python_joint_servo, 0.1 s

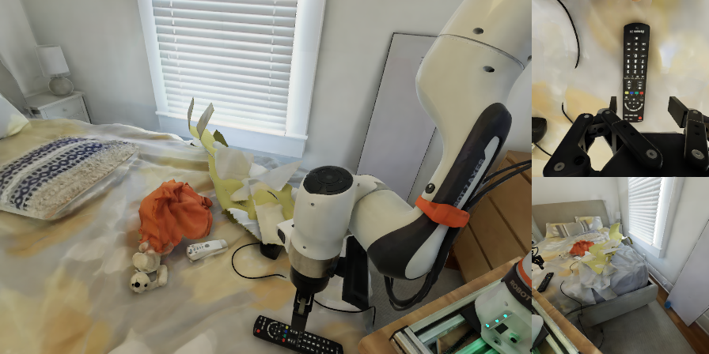R joints 28 20 33 -143 -28 156 36, 198 420 144, 0 0 -100, -74 67 0, 71. Camera -68 646 712, 75 -35 -56, -40 -91 4
arm.servo_j([0.484, 0.343, 0.570, -2.492, -0.486, 2.731, 0.629])
arm.gripper.move(0.071)

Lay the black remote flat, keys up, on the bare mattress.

arm.servo_j([0.611, 0.483, 0.413, -2.441, -0.655, 2.812, 0.768])
